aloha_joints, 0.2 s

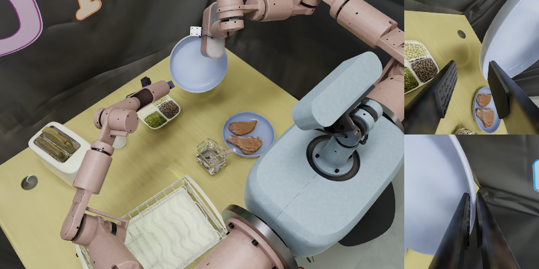R joints 1 82 19 -86 40 114 12, 585 -252 381, 64 -33 -69, 47 -55 69, 5. L joints -139 -90 151 -75 -60 42 -28, 580 -70 262, 25 -83 -50, -53 -55 64, 36. Camera -32 347 1131, 38 -37 -85, -69 -72 0
[-2.425, -1.564, 2.642, -1.313, -1.047, 0.741, -0.486, 0.43, 0.009, 1.432, 0.332, -1.498, 0.691, 1.984, 0.212, 0.06]

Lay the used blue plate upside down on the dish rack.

[-2.368, -1.504, 2.672, -1.430, -1.024, 0.623, -0.442, 0.44, 0.009, 1.432, 0.332, -1.498, 0.691, 1.984, 0.212, 0.00]
